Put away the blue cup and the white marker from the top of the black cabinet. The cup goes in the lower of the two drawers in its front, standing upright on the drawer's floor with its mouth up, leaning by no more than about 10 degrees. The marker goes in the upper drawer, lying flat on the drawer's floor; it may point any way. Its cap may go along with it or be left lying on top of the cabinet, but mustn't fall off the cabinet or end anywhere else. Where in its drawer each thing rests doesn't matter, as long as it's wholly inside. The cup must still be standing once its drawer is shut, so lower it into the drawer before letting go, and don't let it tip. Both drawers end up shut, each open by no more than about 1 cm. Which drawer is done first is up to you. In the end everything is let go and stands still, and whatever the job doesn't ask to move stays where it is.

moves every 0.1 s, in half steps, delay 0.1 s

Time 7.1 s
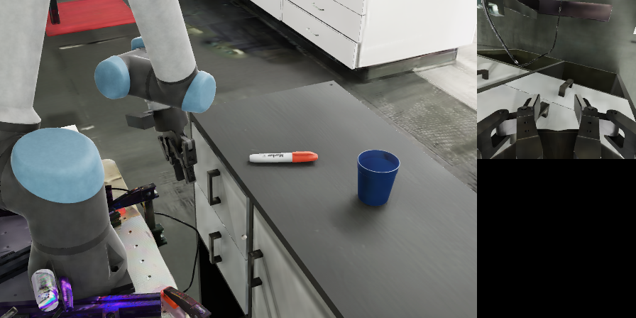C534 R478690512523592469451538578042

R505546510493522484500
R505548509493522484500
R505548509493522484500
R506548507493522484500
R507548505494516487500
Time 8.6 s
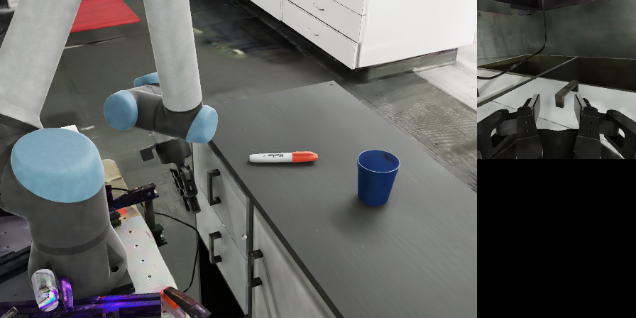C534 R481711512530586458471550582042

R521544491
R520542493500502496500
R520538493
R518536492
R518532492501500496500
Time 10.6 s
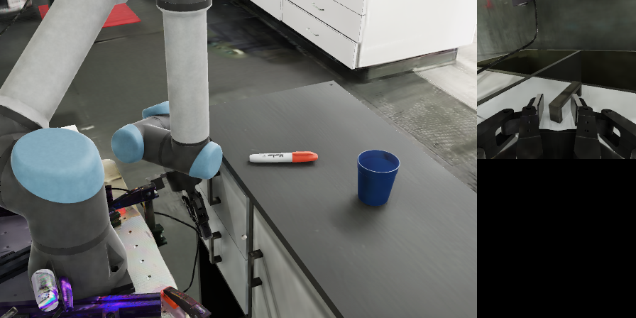C534 R488725508534584459474551582034

R507506498
R507506498
R507506498
R507506498
R507508498
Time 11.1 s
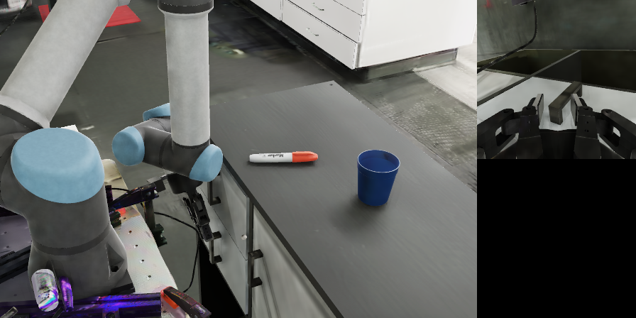C534 R488726508534584459475551582034

R507508498
R507506498
R504504500
R504504500
R504502501
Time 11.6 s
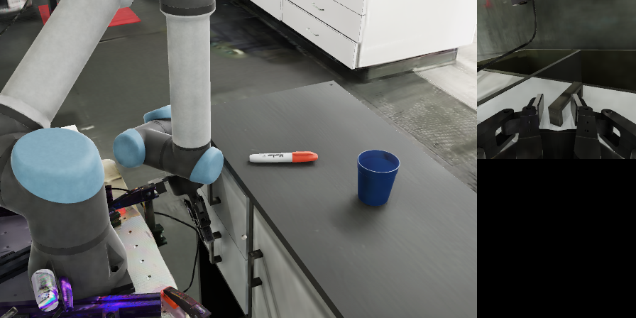C534 R489727507534584459475551582034

R504502501
hold
hold
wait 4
R498500499500500500492
R498500499500500500492
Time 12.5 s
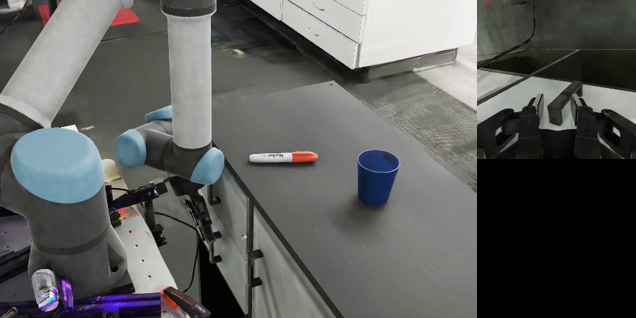C534 R489727507534584459475551582034

R498500499500500500492
R496500499
R494500498500500500494
R494500498500500500494
R493500497499500502494
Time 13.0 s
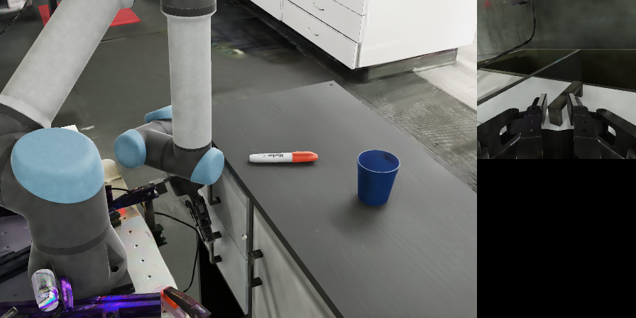C534 R489727507534584459475551583025

R493500497
R485500494498498506500
R480500492499498508500
R471500486497498512500
R463500484497500514490
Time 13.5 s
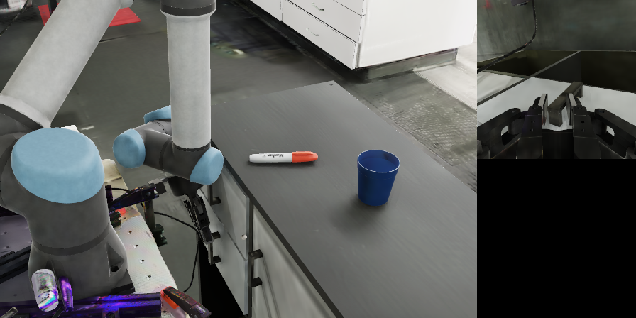C534 R488727507533585458474551582023

R460500482497500514490
R456500481497500514490
R463500484498500510490
R465500484498500510490
R465500484499500508490
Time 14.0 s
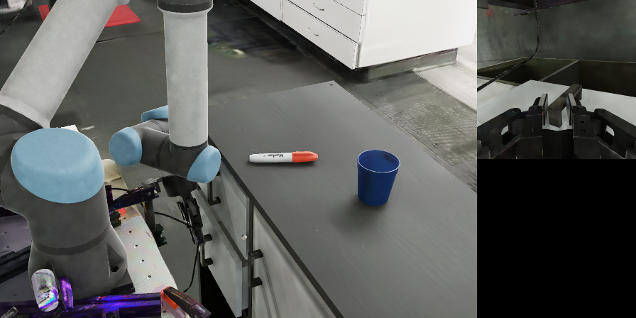C534 R483727505528586458471550582023

R467500485499500508490
R467500485499498508490
R469500486499498508490
R471500486497500507490
R474500490497500507490
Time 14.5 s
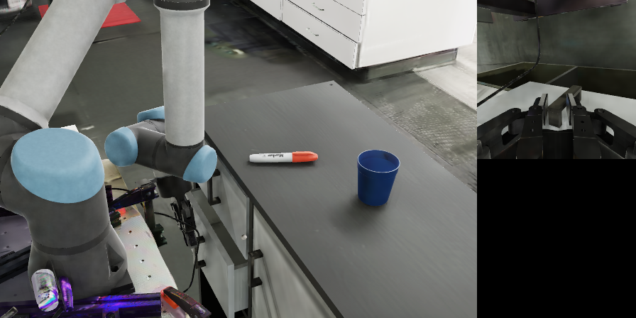C534 R479727503526587458469549582023

R474500490498500506490
R476500491498500506490
R478500489
R480500490
R481500493500500504490
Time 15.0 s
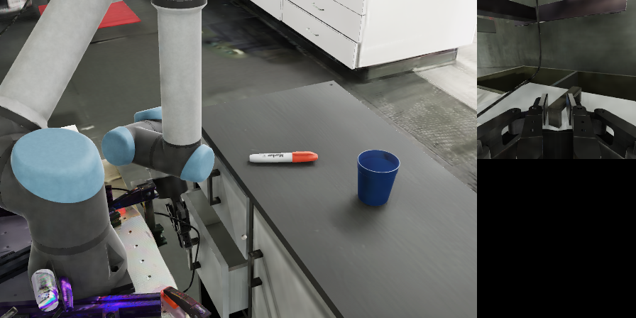C534 R476727502524587457468549581023

R481500493
R483500493
R485500494500500504490
R487500495
R487500495
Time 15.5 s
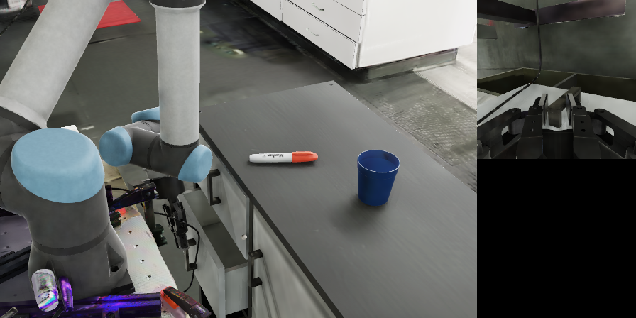C534 R474727501523587457468548581023

R487500495499500504490
R487500495
R487500495
R487500495499500504490
R487500495
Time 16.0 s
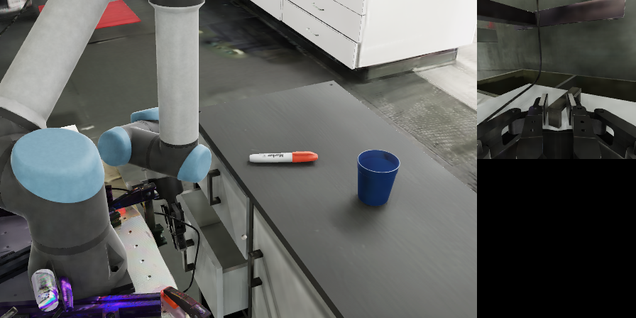C534 R473727501522587457468548581023

R487500495
R487500495500500504490
R487500495
R489500496
R491500496
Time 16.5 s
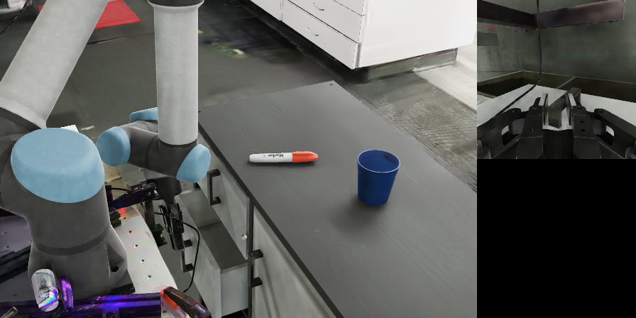C534 R472727500521588457467548581022

R493500497
R493500497
R494500498
R494500498
R494500498
R494500498
R494500498499500502517
R494500498499500502517
R494500498499500502517
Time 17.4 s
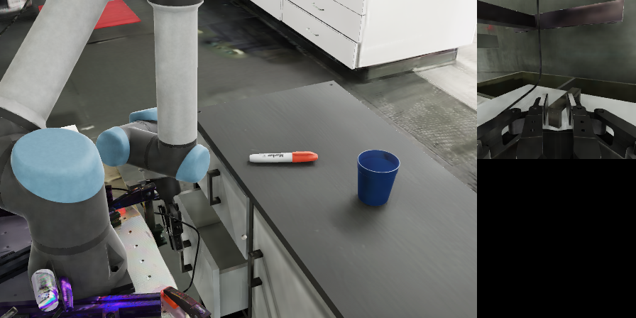C534 R472727500521588457467548581022

R494500498499500502517
R496500499499498502507
hold
hold
hold
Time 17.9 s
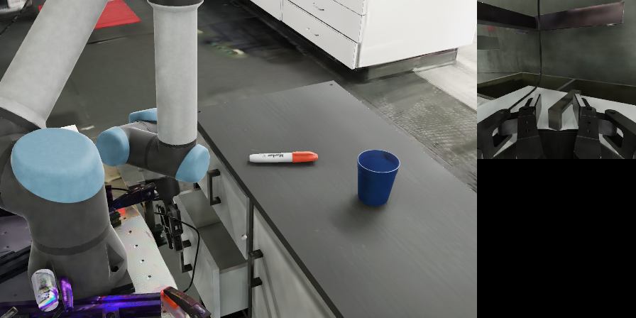C534 R471727500520588457466548581039

hold
hold
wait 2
R494478510499502504500
R486458518497502507500
R483438528499502513495
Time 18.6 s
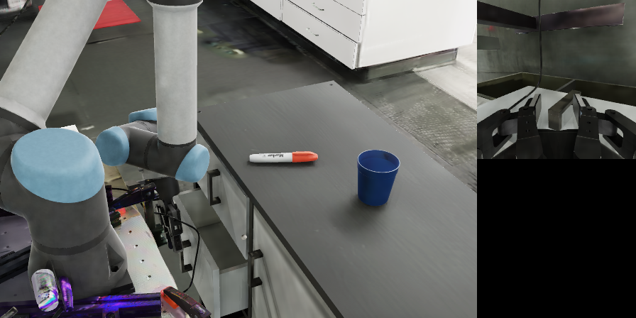C534 R471726500520588456465548581039

R481422533500500515495
R484414537508500518481
R487408538514500520481
R500418543519502516478
R510428545523502513479
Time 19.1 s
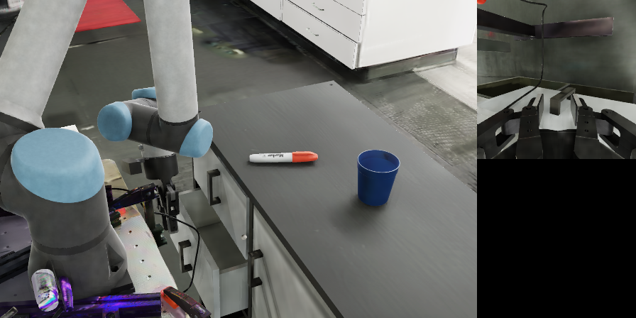C534 R468714505512591459462542582021

R521450545523502507492
R529468541523502502493
R533482541520500497500
R537490538521500495500
R536494535519500495500
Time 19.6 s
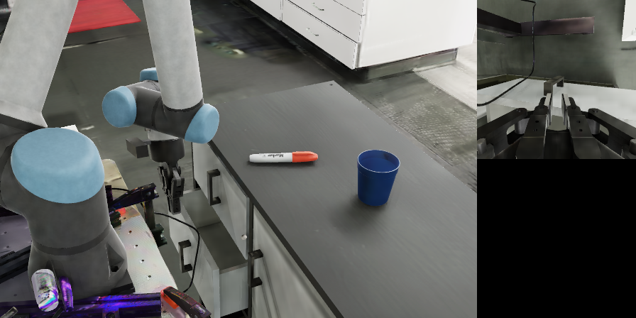C534 R471708512509595470461531587013

R536498535517500494500
R536500534517500494500
R536502534517502494500
R538504534517502494500
R531504529515502495500
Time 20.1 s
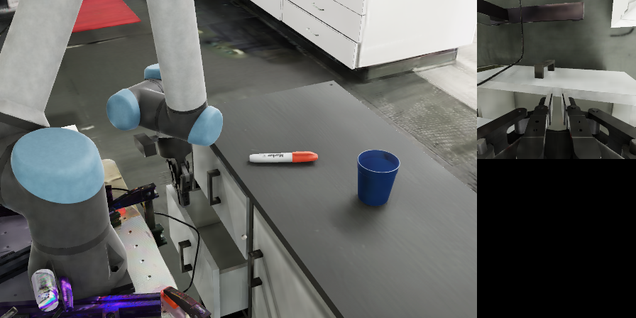C534 R477707517513597479462524589013

R528514526514500497500
R525524523512500496500
R519524516510500497500
R513532511507500498500
R507538505
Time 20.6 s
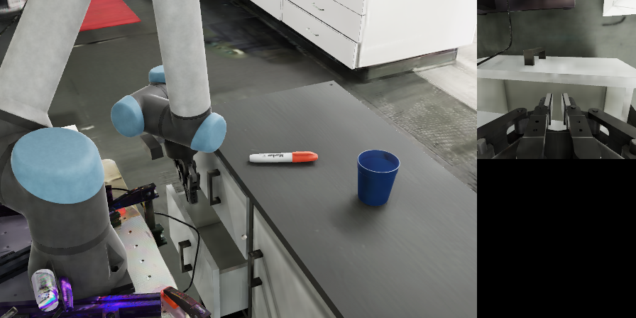C534 R480709521515598486462519591013

R504544501
R502548501
R491540494500502504500
R480530490499502508500
R469522486498502510500
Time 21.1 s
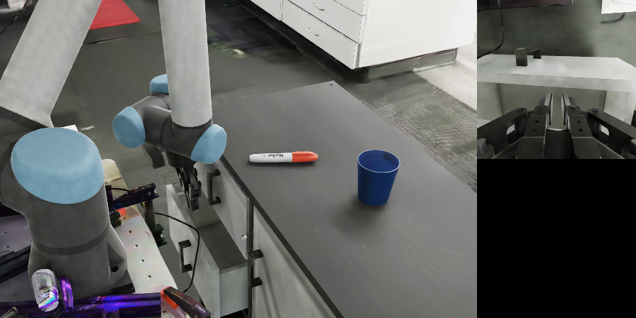C534 R480715521514598487462518591013

R469514486496502509500
R464510482496500511500
R462508481495500513500
R459506479494500515500
R459504479493500517500
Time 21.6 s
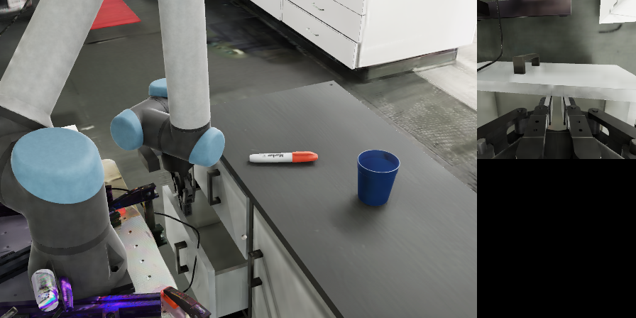C534 R475717519508599485461517591013

R460502482493500517500
R463502484496500516500
R465502484496500516500
R471500486497500512500
R475500488497500512500
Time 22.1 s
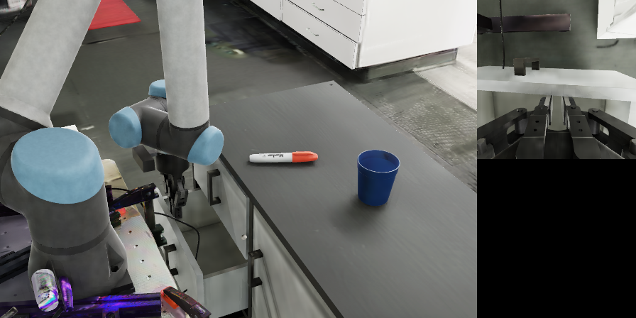C534 R469717516501598483460516590013

R478500489496502511500
R480500490496502511500
R482500491496502511500
R484500492496502509500
R485500494498500510500
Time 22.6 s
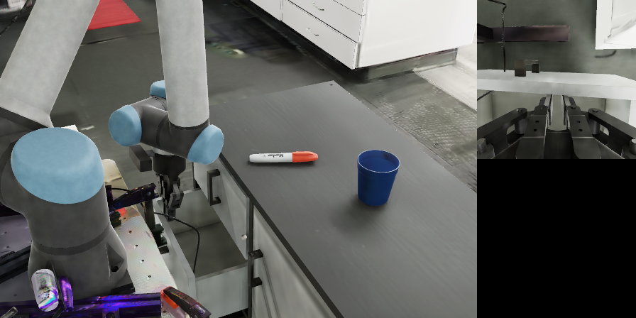C534 R466717515495598481459516590013

R487500495499500508500
R487500495499500508500
R489500496499500508500
R490500494498502506500
R491500494498502506500
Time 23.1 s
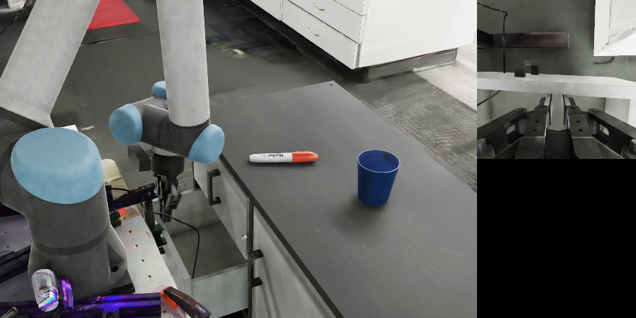C534 R464717514491598480458515590013

R491500494
R493500495498502506500
R493500495
R493500495498500506500
R493500497
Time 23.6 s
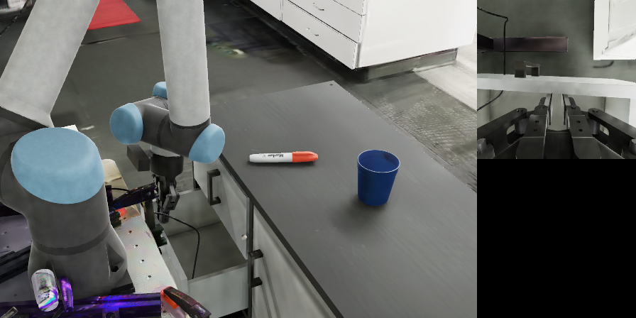C534 R463717513489597479458515590013

R493500497500500506500
R493500497
R493498497
R493498497498502506500
R495498496
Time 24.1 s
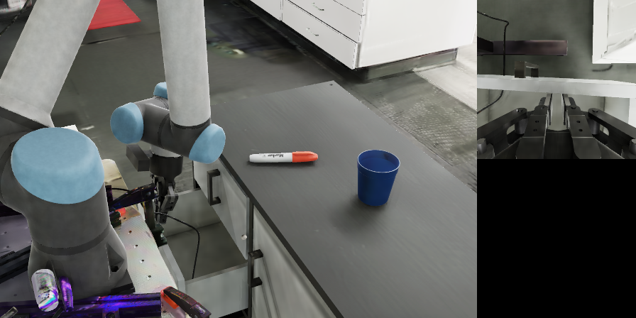C534 R461717513487597479458514590013

hold
hold
hold
hold
hold
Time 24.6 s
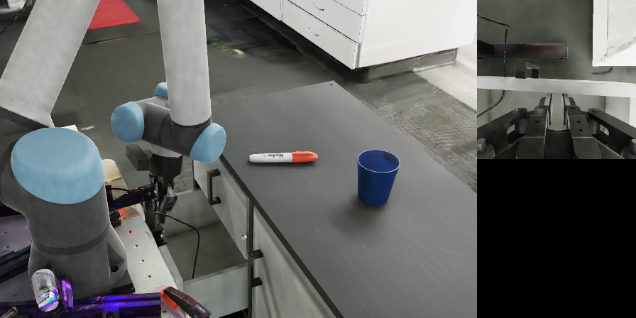C534 R461717512485596478458514590013

R509474504504500500500
R517448507507500498500
R525420508509500499500
R528400506511498498500
R532376502512494496500
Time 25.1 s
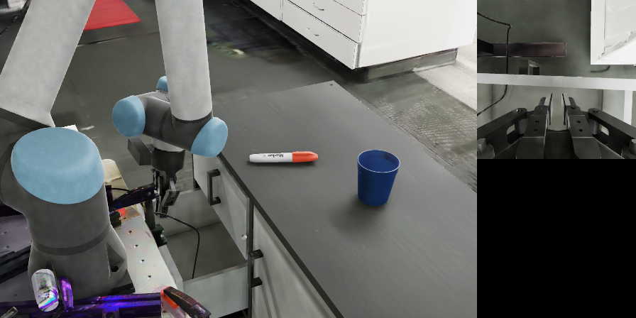C534 R463710513485597481458512590013

R530358499513490494500
R532344495514486492500
R533336493514484492500
R542334486514482491500
R550336481514482491500
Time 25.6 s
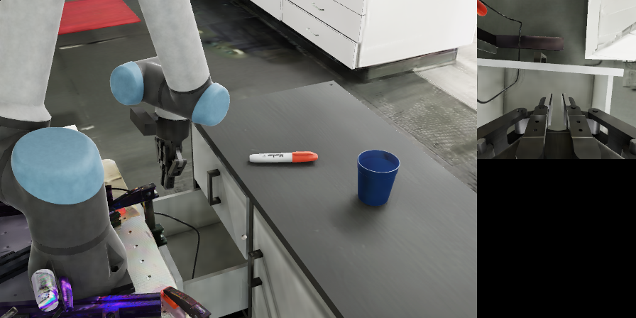C534 R468688513489598487453506588013

R567344471511478494515
R581352463507476498515
R598366453504474501530
R611378447503474503529
R620386442500474504529
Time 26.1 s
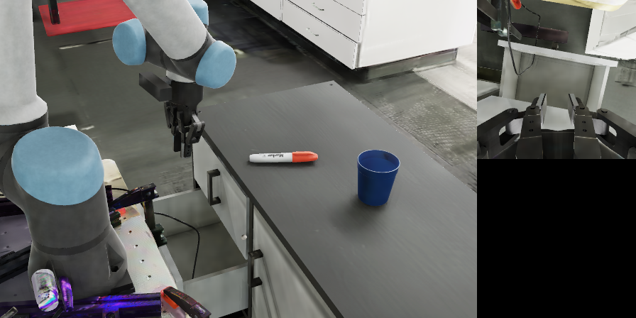C534 R480665509491599490443503582029

R627392440500474504528
R629396439500474504529
R632396438500474504527
R632398438500474504530
R633398436500474504528
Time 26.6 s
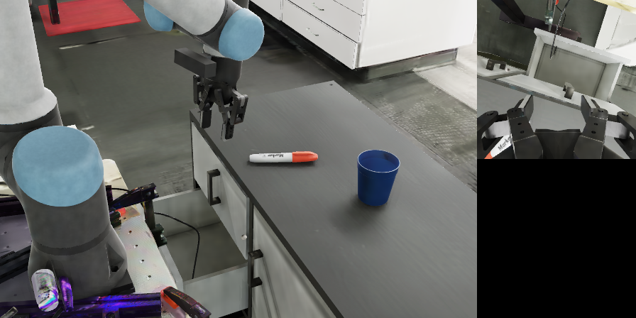C534 R499650500490599490433501574070

R601422451499480504515
R570446465499486502513
R540468479500492500500
R521484491
R510492495
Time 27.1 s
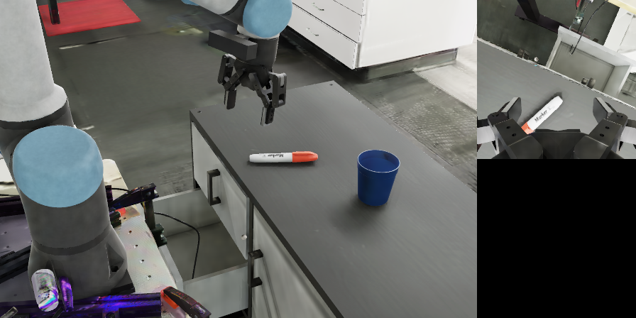C534 R511640494489599489427499568085

R505496498
hold
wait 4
R534500496
R621494472
R729494431
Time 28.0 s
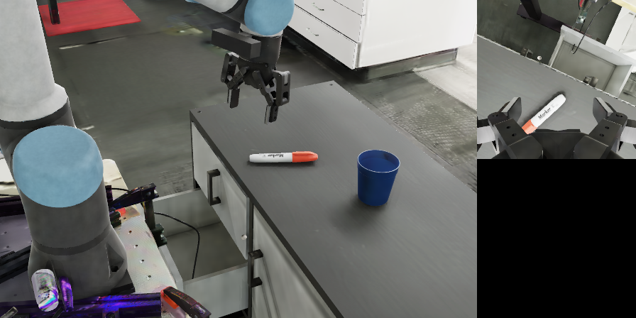C534 R514639493490599489427500568085

R713494433
R775500384
R708504403
R730510369
R699514372
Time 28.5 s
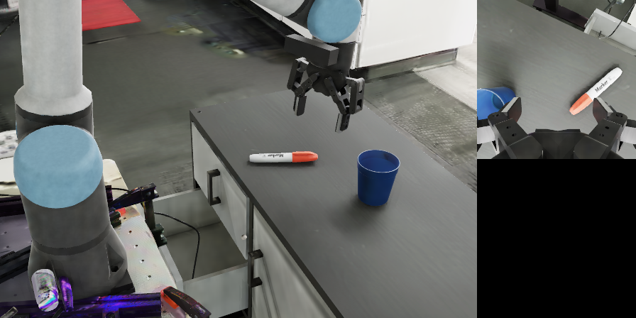C534 R549638481490599489427500568085

R650512398
R597510428
R553508458
R523506479
R510506491
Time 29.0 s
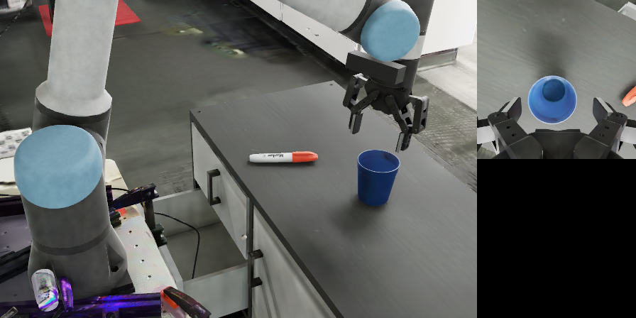C534 R567639469490599489427500568085

R504506495
R501506498
R498504499
hold
hold
